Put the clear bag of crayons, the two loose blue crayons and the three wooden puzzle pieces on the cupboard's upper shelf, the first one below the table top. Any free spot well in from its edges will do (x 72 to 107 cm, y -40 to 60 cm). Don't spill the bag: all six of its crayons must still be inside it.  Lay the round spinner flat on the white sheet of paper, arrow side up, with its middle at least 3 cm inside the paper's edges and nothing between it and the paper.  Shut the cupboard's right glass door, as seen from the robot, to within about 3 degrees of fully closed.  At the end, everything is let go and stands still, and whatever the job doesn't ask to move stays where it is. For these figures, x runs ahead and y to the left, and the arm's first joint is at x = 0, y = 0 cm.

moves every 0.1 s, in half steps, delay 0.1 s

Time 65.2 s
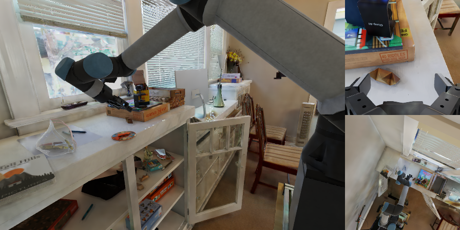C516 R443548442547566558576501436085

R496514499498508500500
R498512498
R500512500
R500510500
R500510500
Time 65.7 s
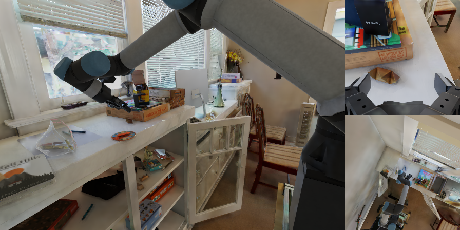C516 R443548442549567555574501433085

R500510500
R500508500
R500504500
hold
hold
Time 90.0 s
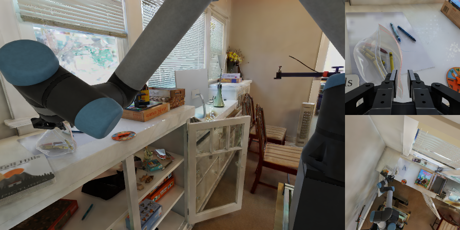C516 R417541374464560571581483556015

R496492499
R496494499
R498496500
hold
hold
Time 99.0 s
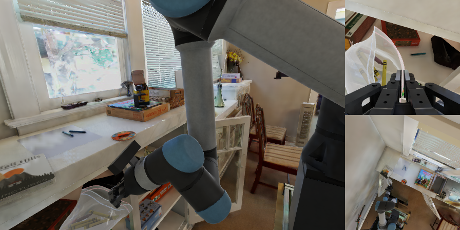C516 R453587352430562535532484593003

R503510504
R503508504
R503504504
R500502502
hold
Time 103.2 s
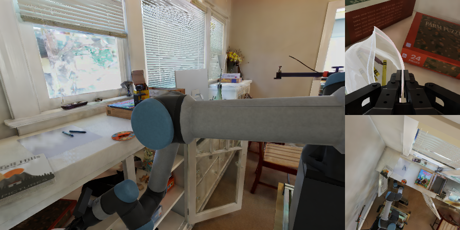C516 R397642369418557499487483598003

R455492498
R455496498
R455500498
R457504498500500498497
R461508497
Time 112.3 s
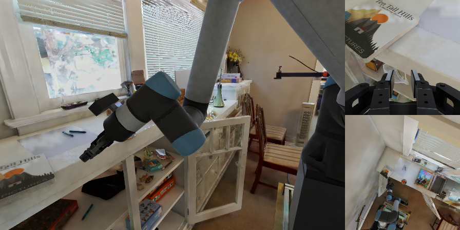C516 R438557356423563510509495599024

R368504665495508495500
R336500727495510495500
R366498693495508495500
R364490726495510495500
R373480747493510495500
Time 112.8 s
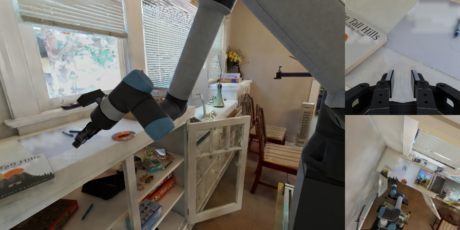C516 R420557379425565512513497599024

R405484698496508497500
R413478711494508497500
R431476697494508497500
R447478666496506497500
R463486620
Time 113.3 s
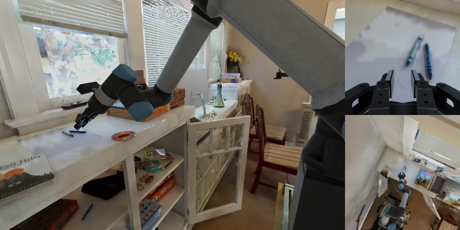C516 R405553411426566513518500598024

R480494575
R489500540
R494504519
R497506508
R499508504
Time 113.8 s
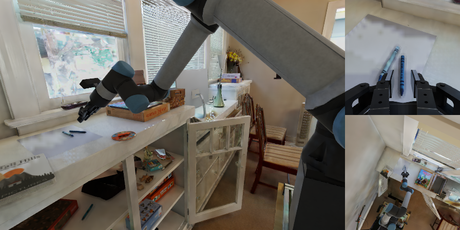C516 R401551423427567514519500598024

R500506500
R500506500
hold
hold
hold
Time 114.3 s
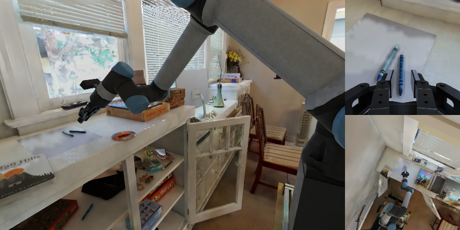C516 R401552423427567514519500598024

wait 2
R492506499500502500500
R484516500500504498500
R476524501500506498500
R472530502499506496500
R468534502497504494500
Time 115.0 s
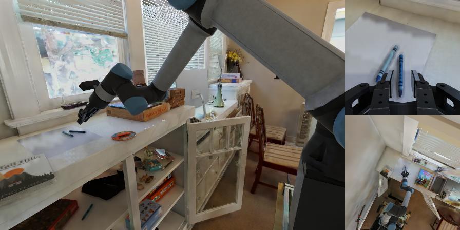C516 R400554423428568515520500598024

R468536502497502494500
R468538502497502494500
R470538502499500494500
R472538502
R474534501
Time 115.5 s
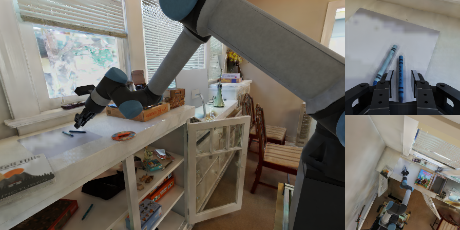C516 R395559424430570515521501598024

R476530501
R482522500
R488514500
R494508497
R496506497
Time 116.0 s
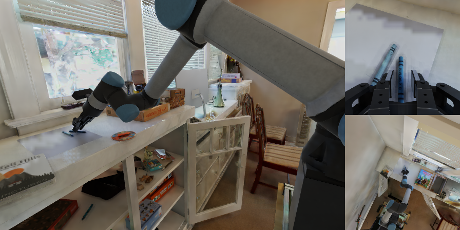C516 R392563425430570515521500598024

R497502496500500498476
R500502498500502498476
R500500498500502498476
hold
R502498500500500500485
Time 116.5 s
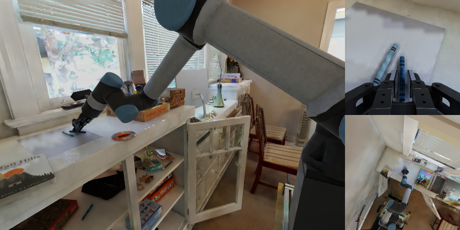C516 R392564424431571515522500598011

R502496500500500500493
R502484500500500500493
R502472500500500502493
R502466500
R504458497500510502493
R507452495501518504493
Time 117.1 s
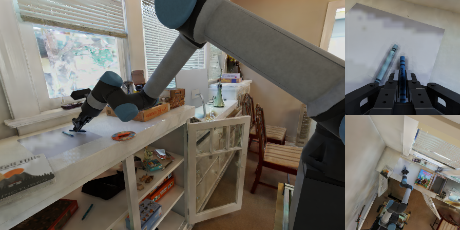C516 R392562424431571515522500598007

R507458495501520504493
R509456493501528506493
R513454492503532506493
R509460493503526506493
R507468495503520506493
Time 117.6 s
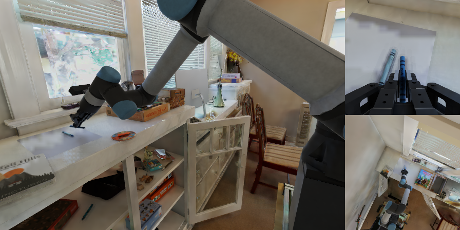C516 R393558423433570523533501594007

R504476497503512504493
R502482500501506504493
R500486500
R500488500
R500490500
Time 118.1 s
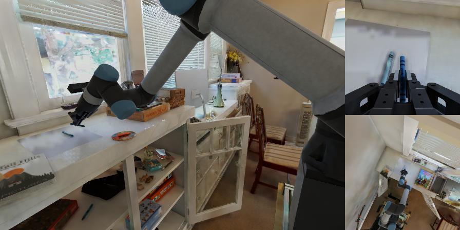C516 R394555423434569528540501592007

R500492500
R498494500
R498498500
hold
hold
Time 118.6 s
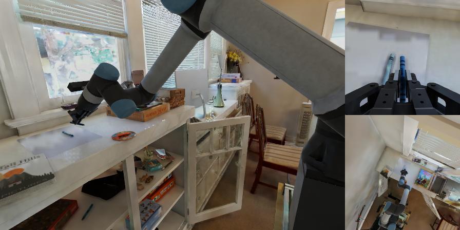C516 R394554423433568528540501592007

hold
R505504489
R519508459500506498493
R541516414497512496493
R573520363497518494493
R607522317497526494493
R643520286497530494493
R623514327499524496493
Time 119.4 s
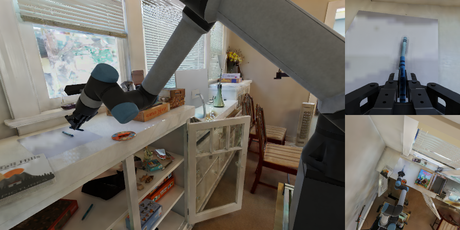C516 R401556408436570532546501589007

R648510319500526498493
R668504323502528500493
R692498321502530502493
R657496362502524502493
R657492377504522503493
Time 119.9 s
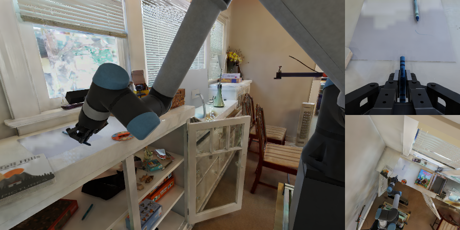C516 R424557380442571540558501582007

R642490399504518503493
R617492422503514504493
R584494447503510504493
R552496469502506502493
R530498484
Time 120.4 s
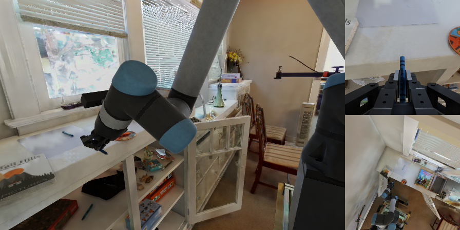C516 R443556365445569546565501576007

R515500492
R510500497
R506500497
hold
hold
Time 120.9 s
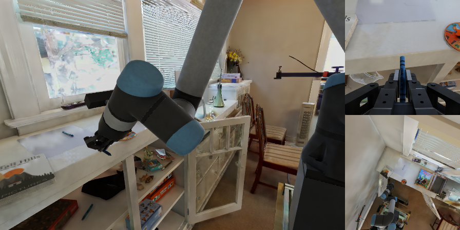C516 R446556364445569547566500576007

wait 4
R496512501498502500493
R490546499498504500493
R483598494498508500493
R481658490500512500493
R488714483500516500493
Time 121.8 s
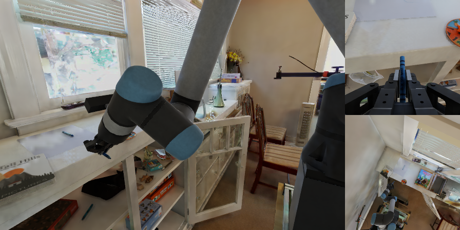C516 R445560364446569548567501574007

R501756478500520500493
R508710481500516500493
R523720477502516500493
R537714477502514500493
R545706476502514500493
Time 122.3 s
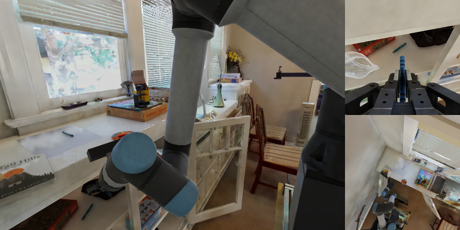C516 R445592361450568553573501568007

R546672480502512500493
R536622485500508500493
R525576491
R516544496
R510524499
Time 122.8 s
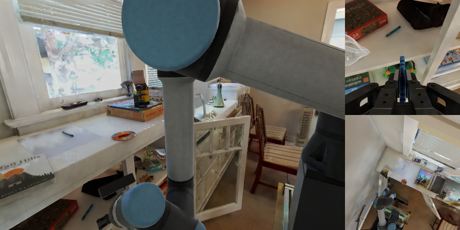C516 R450614358452568556577501564007

R506516499
R504510499
R502506500
hold
hold
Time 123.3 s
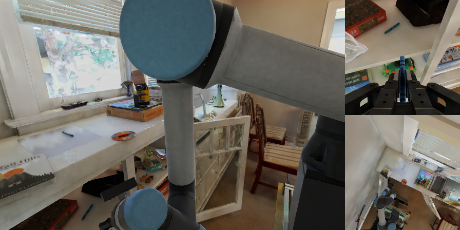C516 R451616358453568556577501564007

hold
R498496500
hold
hold
hold
R498496500
R498496500
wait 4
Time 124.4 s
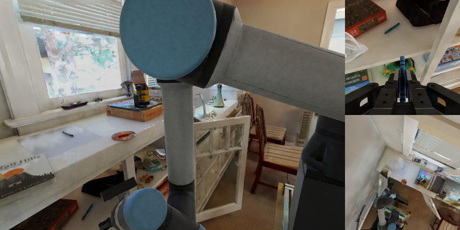C516 R450616358453568556577501564007

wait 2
R495506505
R474522520
R445546543500502500493
R415576574
R388604603500506498493
R372626634500506498493
R365640657500508498493
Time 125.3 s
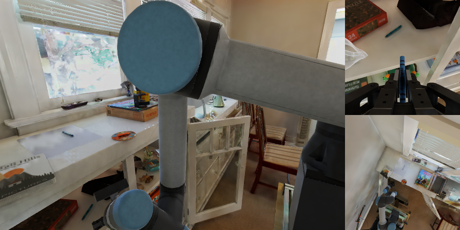C516 R441623365453568556577501563007

R368644675498508498493
R403614638498506498493
R414610642
R428602641500504498493
R436600642
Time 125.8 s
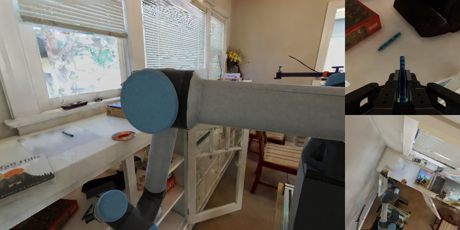C516 R422640388455568557579501561007

R448590630500504498493
R465572603
R481550569
R491534541
R499524522
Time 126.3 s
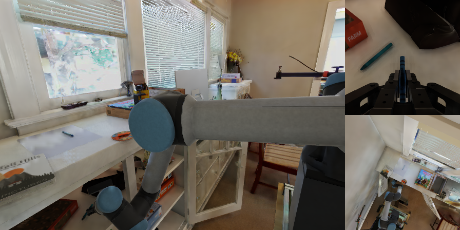C516 R414651405456568558580501560007

R504518512
R507514505
R506514503
R506512501
R506510501
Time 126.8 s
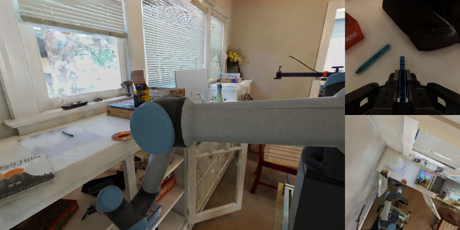C516 R413653407456569558580501559007

R504506499
hold
hold
hold
R498496500
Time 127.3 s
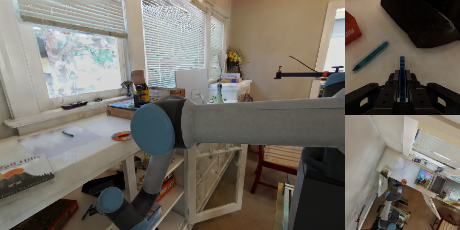C516 R414654407457569558580500559007

R498496500
R498496500
R498496500
hold
R498496500
R493504507498500500493
R488514514498500498493
R483522520496500497493
R486524520
R490532515
R494538513
R497536508
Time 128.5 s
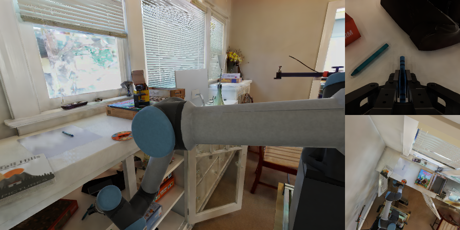C516 R412656409457570557580501559007

R501528504
R502520502
R504514501500500498514
R504510501500500498512
R504510501500500498512
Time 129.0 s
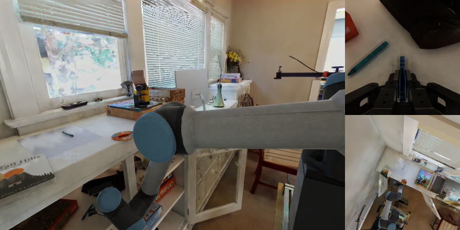C516 R411658410457571557580501559007

R504508501500502500512
R507496495500502500509
R509482491
R511476489
R508464485
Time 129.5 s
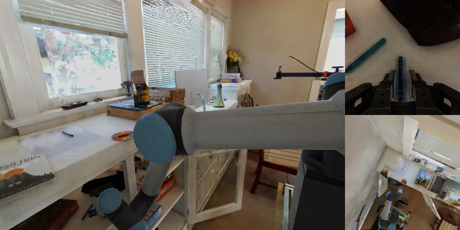C516 R413660410458571557581500559019

R506454483
R504454483
R504450481500498502505
R504448481500498502505
R502452482500498502505
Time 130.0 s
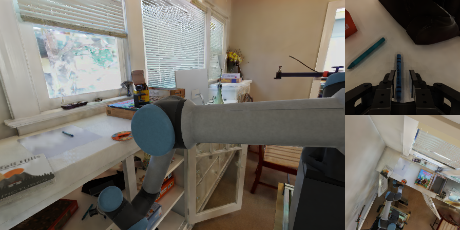C516 R415656407459571557581500559019

R500460486500500502505
R497468490
R493474493
R491478495
R492480497
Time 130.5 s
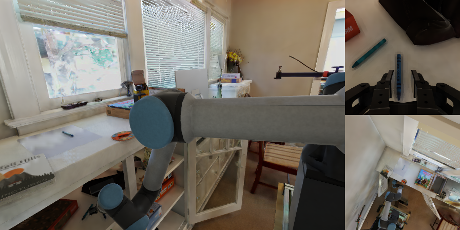C516 R416652406459572556581500559024

R492484497
R494488499
R496494501
hold
hold
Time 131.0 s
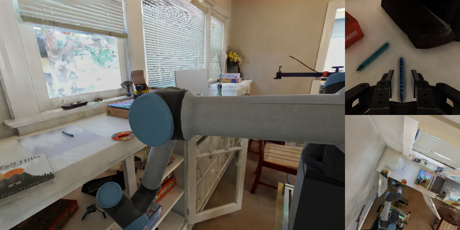C516 R415650405458571557581500559024

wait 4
R502504500
R502504500
R504504499
R509500489
R521488461502498500500
R542468418502496502500
R564440375504494503500
R590412337507492505500
R615390315507492507500
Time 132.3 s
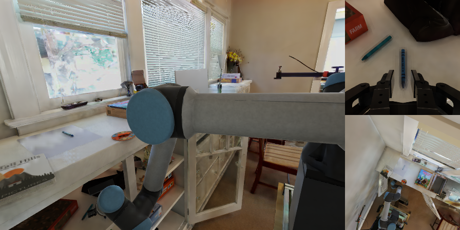C516 R419648397457570557580500560024

R632376309509492507500
R606398355507494507500
R610398369505494505500
R601406390505494505500
R583420410503496506500
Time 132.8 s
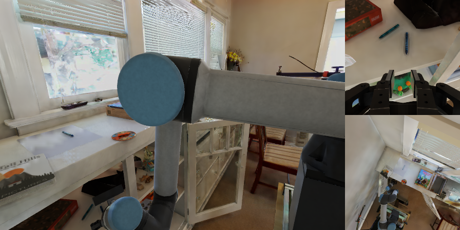C516 R437633373453567558578500563024

R558440438503496504500
R535458461
R517474480
R507482489
R501488494
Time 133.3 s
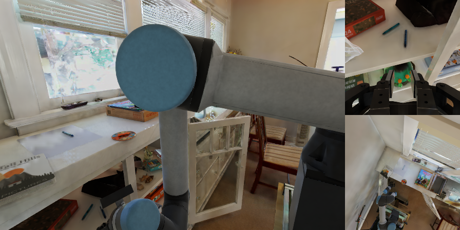C516 R445626364452566557576500564024

R499490496
R498492498
R498494498
R498496500
hold
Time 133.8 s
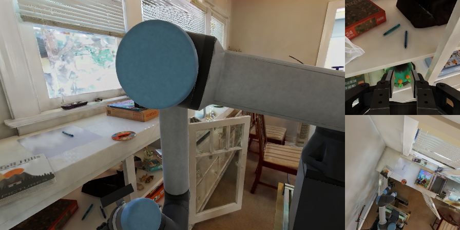C516 R446624363451566557576500565024

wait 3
R494488501
R480446503500498500500
R462386505500494500500
R451318508502492502500
R447260509502488502500
